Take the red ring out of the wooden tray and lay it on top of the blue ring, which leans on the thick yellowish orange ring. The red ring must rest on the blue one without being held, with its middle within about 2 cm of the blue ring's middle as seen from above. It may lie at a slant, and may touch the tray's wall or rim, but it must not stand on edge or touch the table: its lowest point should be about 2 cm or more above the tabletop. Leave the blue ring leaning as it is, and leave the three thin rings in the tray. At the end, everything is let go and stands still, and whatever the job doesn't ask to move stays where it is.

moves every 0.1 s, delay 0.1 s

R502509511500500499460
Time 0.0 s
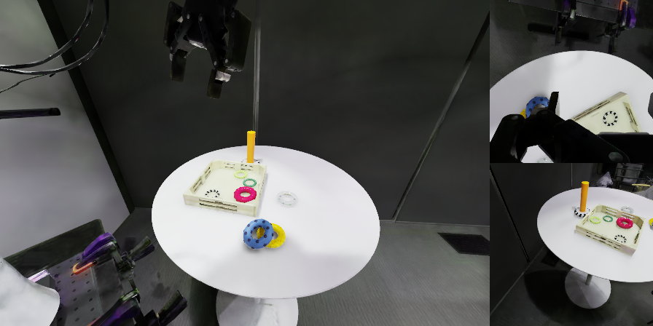C529 R479512326470595495424479561088e393441275

R505517522500500498460
R509531541501500497464
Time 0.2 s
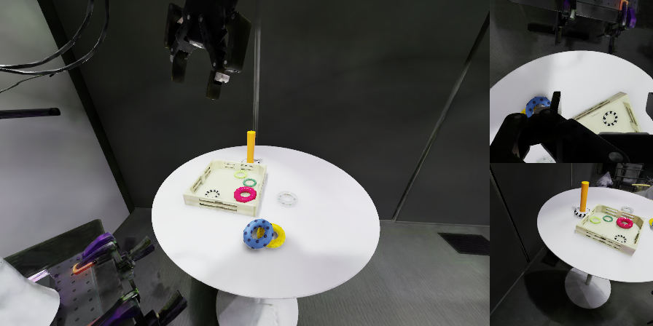C529 R479513327471595495423480561079e394441276

R511543555501500495474
R512553566501501494483
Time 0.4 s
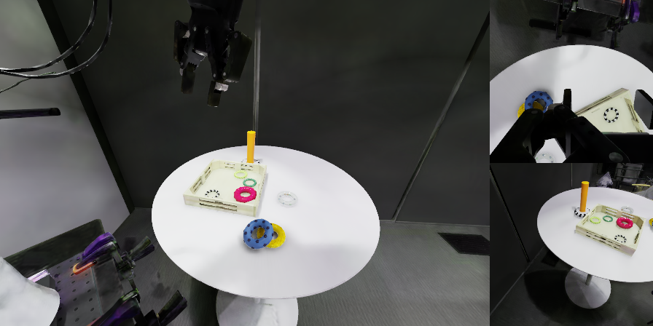C529 R481516332473596495422481560060e395441278

R513559570501501493493
R513561571502501492500
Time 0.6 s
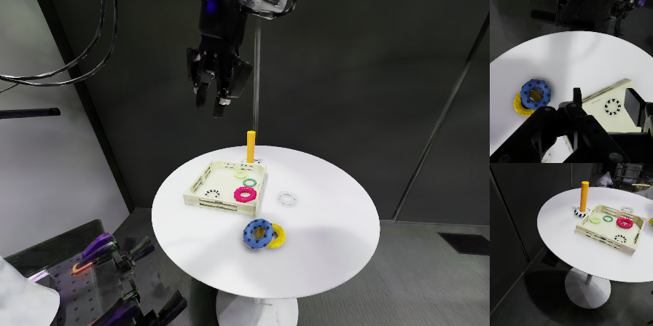C529 R483524342476597495421483559048e398441282

R514562570502502492500
R514563568502502492500
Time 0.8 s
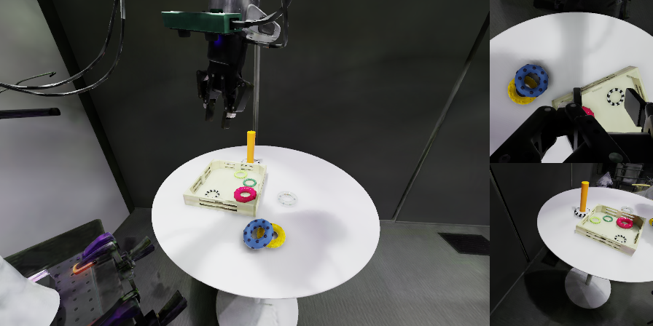C529 R485533352480598495420487559048e402441287

R514564567502502491500
R514567565502502491500
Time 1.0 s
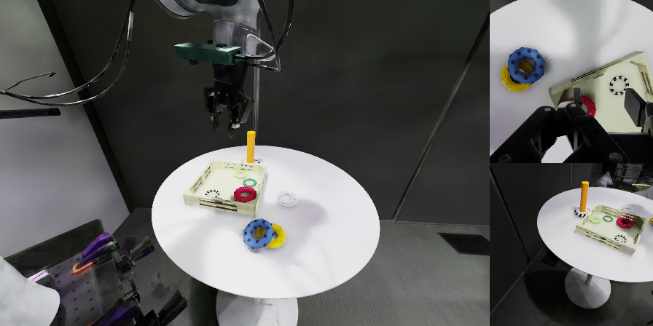C529 R487543362485599496419490558048e406443293

R514569564503501491500
R514572560502501492500
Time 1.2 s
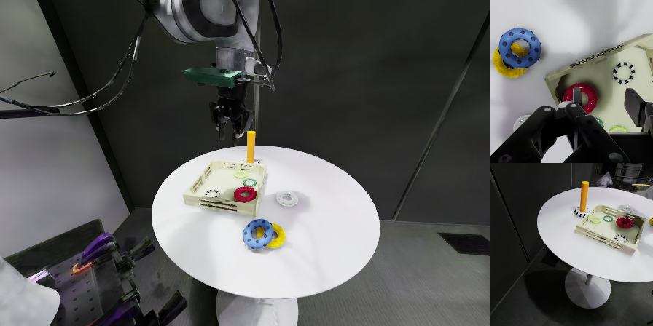C529 R489553372490599497419493558048e410444299

R514574558502501492500
R515576553502502494500
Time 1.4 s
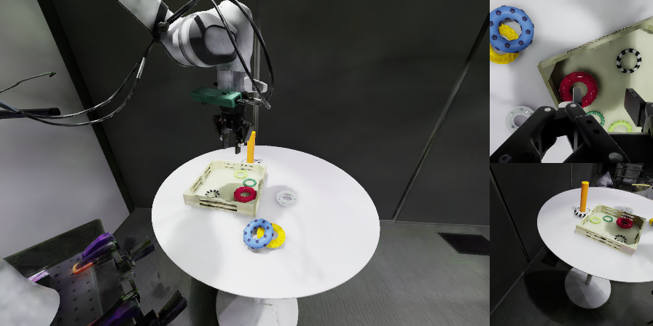C529 R490564380494600498418496558048e414447306

R515578550501502494500
R514575540501502496500
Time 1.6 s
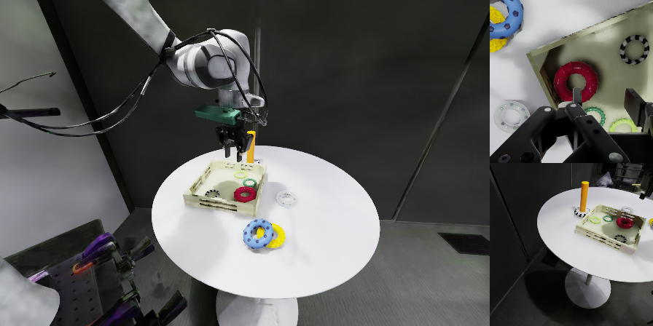C529 R491575387497600499418498557048e418451313

R513570533
R511556523
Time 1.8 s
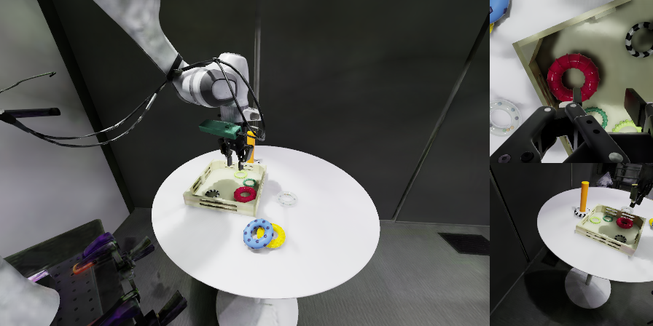C529 R492586392499600499418500557048e423456320

R510544516
R507525512
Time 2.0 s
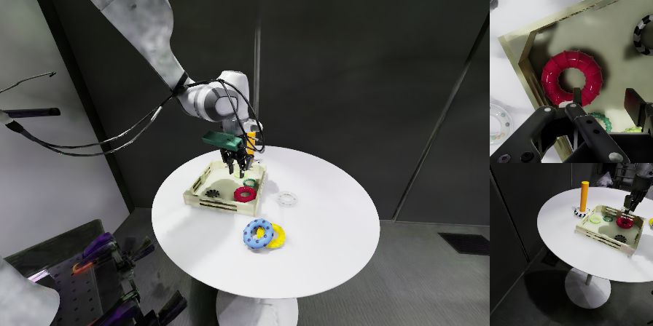C529 R493596395500600498418501557048e426461325

R505510510
R504501509
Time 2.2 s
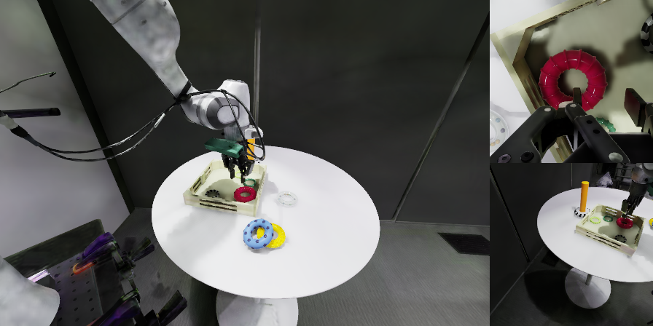C529 R493601395500600498418501557048e428464328

R503497508
R502497507
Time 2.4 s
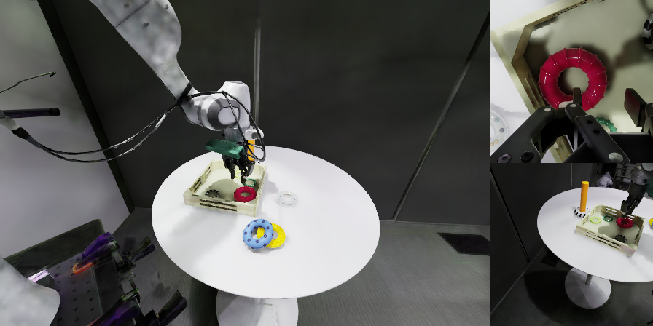C529 R494601396500600498418501557048e428464328

R501498506
R501499504
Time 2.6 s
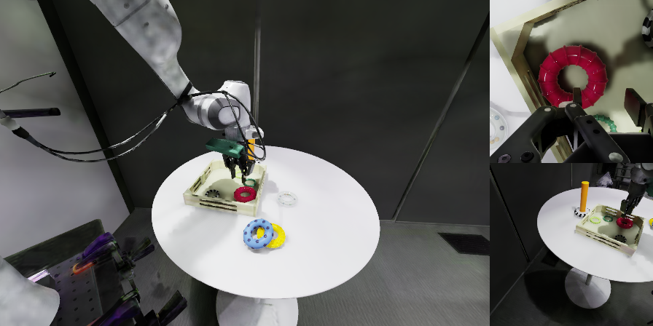C529 R494600396500600499418501558048e428464328

R500500503
hold
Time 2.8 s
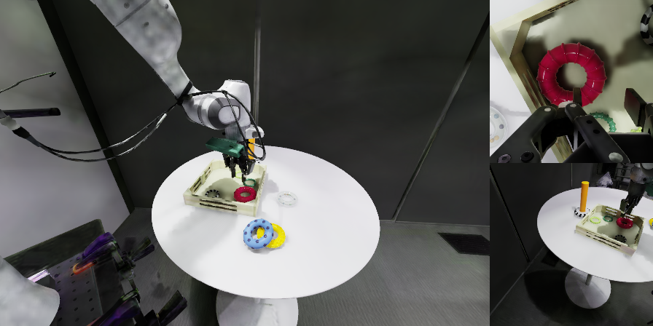C529 R494600397500600499419500559048e428464328

hold
hold
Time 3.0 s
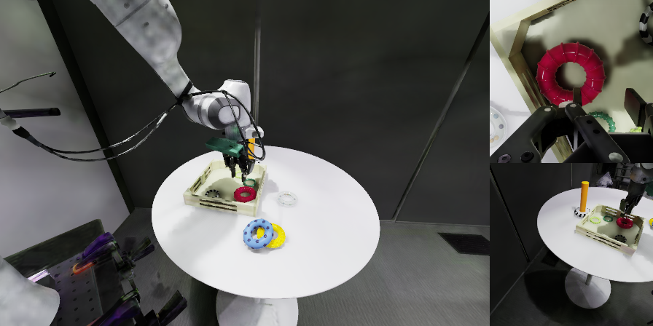C529 R494600397500600500419500559048e428464328

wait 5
R500510499
R500521499
R500532499
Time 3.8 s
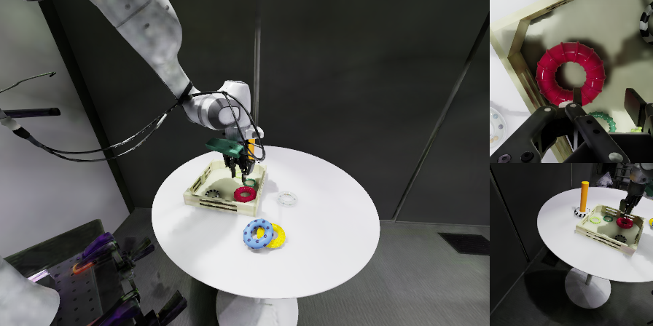C529 R494601397500600500419500559048e428465329

R500540499
R500539500
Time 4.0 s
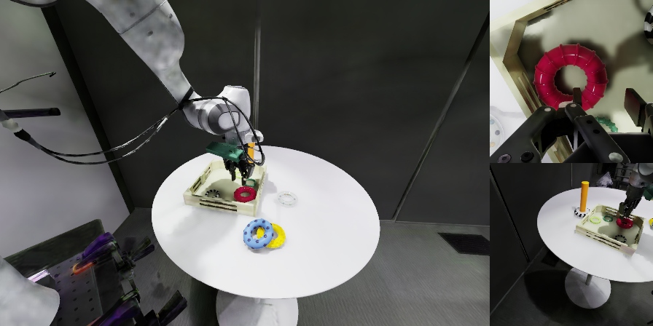C529 R494606397500600500419500559048e429467330

R501535501
R502526501
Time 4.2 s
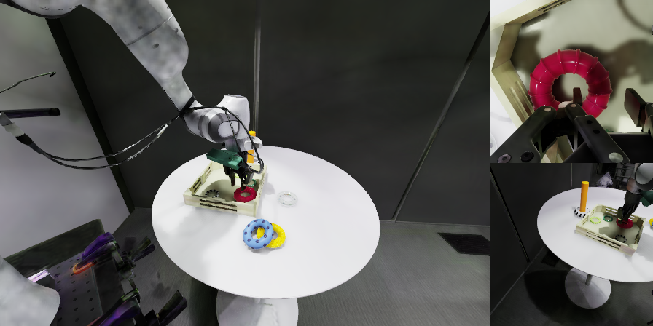C529 R493612397500600499420501559048e431470333

R503520502
R503511501
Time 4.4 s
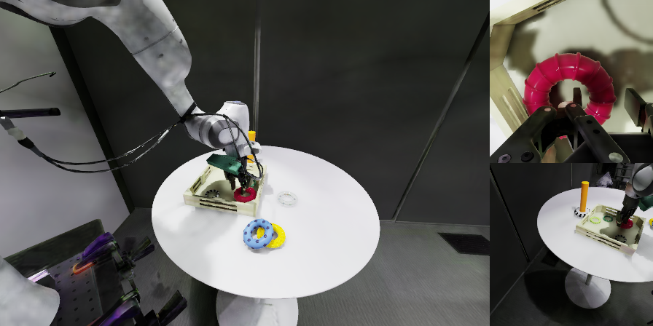C529 R493616397500600499420501559048e432472334

R502505501
R502501501
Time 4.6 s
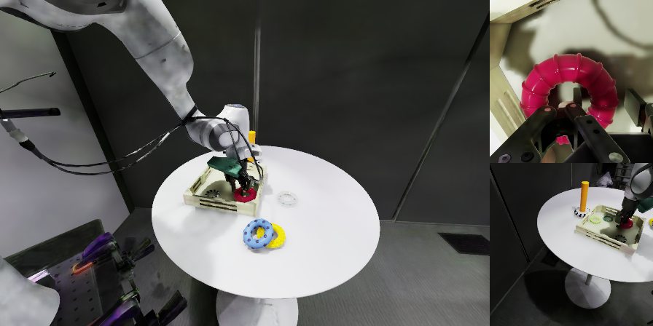C529 R494618397500600499420501559048e433474335

hold
hold
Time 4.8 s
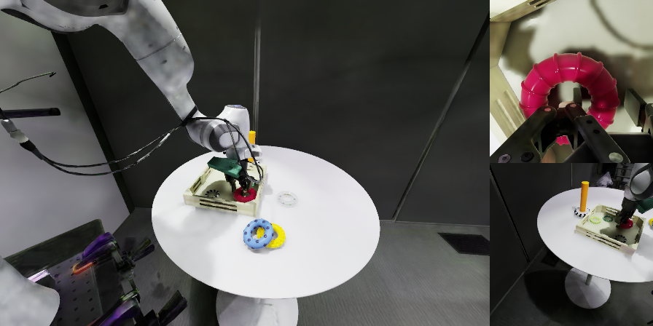C529 R494618397500600499420501559048e433474335

hold
hold
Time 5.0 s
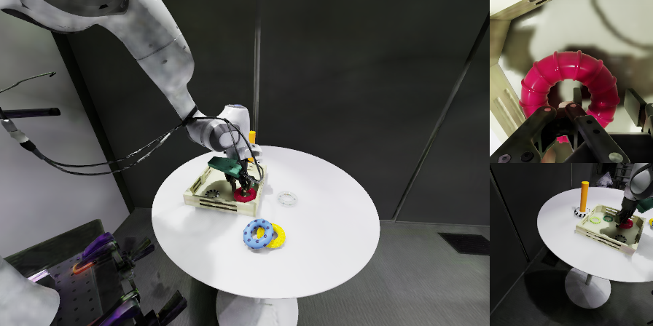C529 R494618398500600500420501560048e433474335

hold
hold
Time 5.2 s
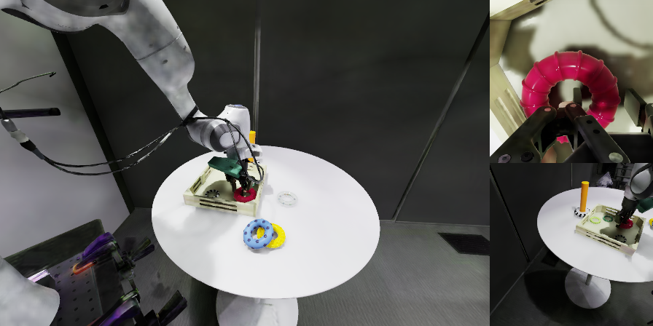C529 R494618397500600500420500560048e433474335

hold
hold
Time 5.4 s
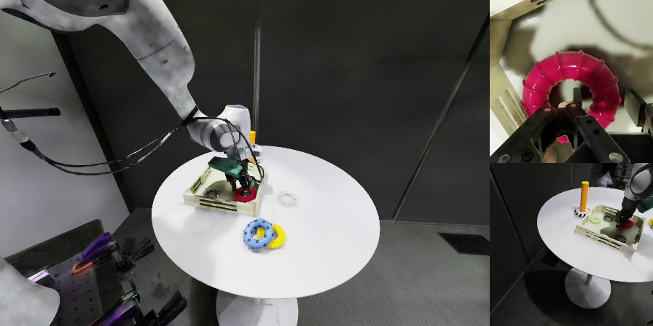C529 R494618397500600500420500559048e433474335

hold
R499499499500500501460
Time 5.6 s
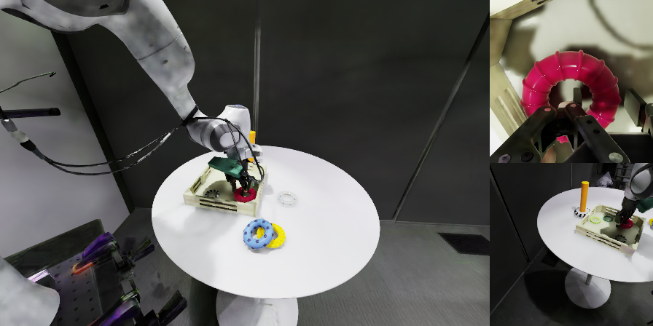C529 R494618397500600500419500559048e434474335

R499499499500500501460
R499499499500500500460
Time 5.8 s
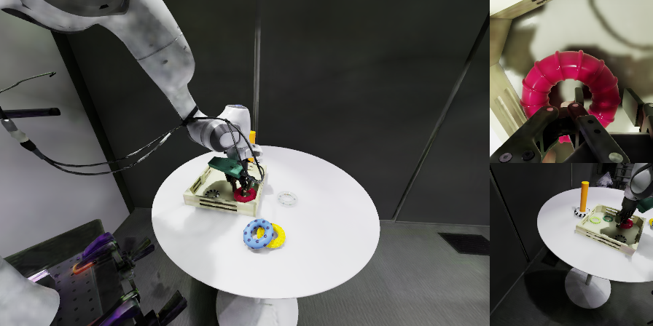C529 R494618397500600500419500559040e434474335

R499499499499500500465
R499499499499500500471
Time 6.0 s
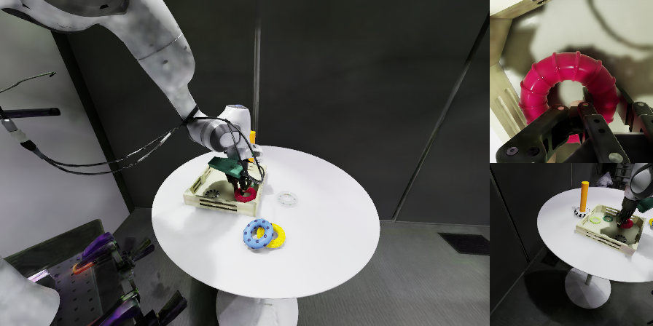C529 R494618397500600500419500559029e434474335

R499499499499500500471
R499499499499500500471
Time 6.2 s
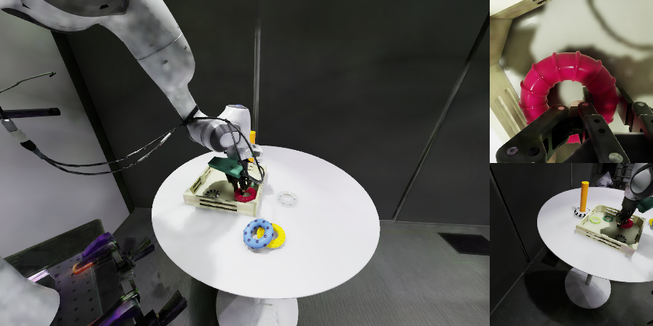C529 R494618397500600500419500559029e434474335

hold
hold
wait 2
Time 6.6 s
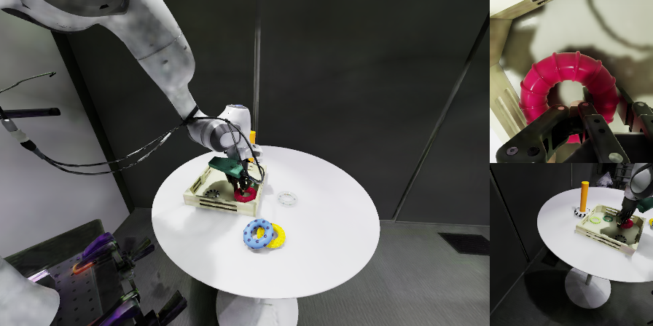C529 R494618397500600500419500559029e434474335

R500487499
R500474499
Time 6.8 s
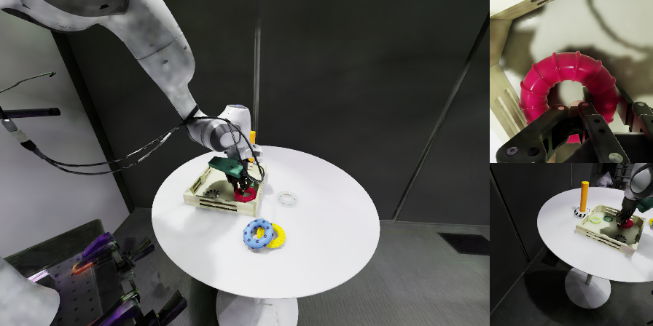C529 R494618397499600500419500559029e434474335

R501453498500500498490
R502435496
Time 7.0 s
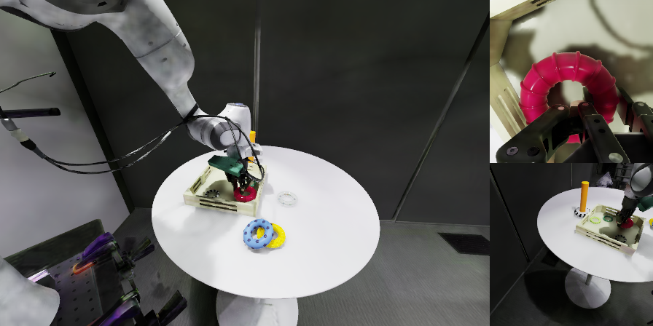C529 R494616398499600500419499559029e433473334

R505428479501500492490
R507428461502500488490
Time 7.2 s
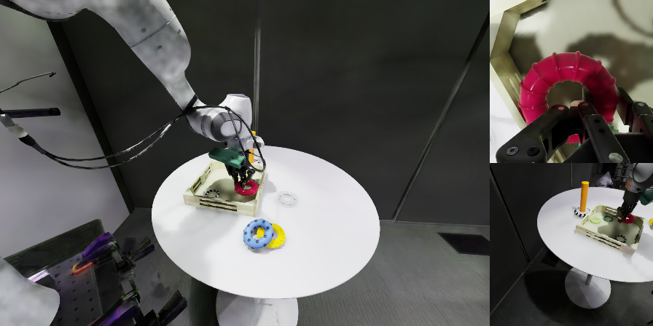C529 R495607399500600500419500558029e431469332

R509450436502501484490
R509471420503502481490
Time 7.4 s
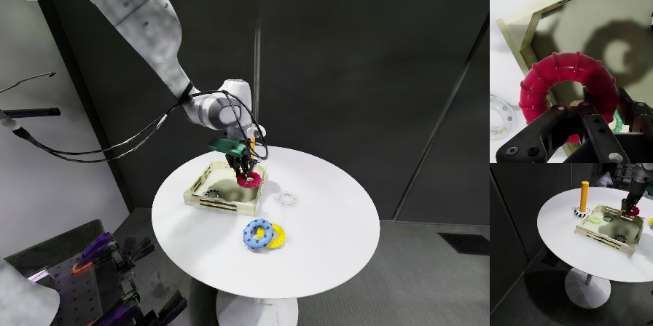C529 R498597395505600501418504558029e427463327

R509492413504502480490
R506504413505501481490
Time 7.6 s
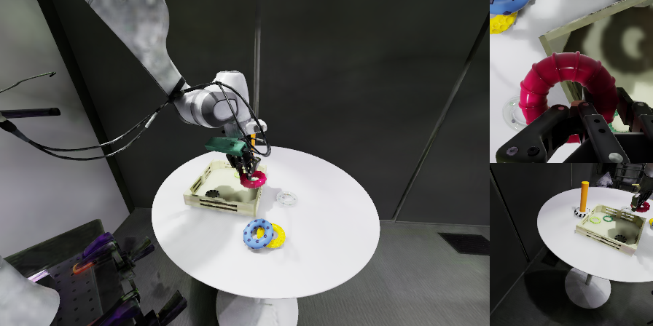C529 R502593384515599501419511558029e423457321

R503507423505501484490
R501507434506500487490
